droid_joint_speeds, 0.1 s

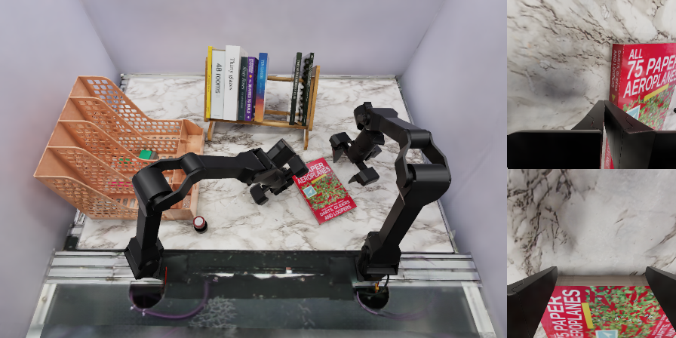R joints 0 107 69 -57 -10 63, 307 -275 31, -9 18 -98, -90 -44 0, 83. L joints -55 113 69 -14 7 -83, 248 -92 32, 20 -51 -84, 37 -75 55, 0. Camera -169 17 853, 50 0 -87, 1 -100 1

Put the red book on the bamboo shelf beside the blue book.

[0.11, -0.03, -0.13, 0.11, -0.01, 0.11, 0.04, 0.00, 0.00, 0.00, 0.00, 0.00, 0.00, 1.00]
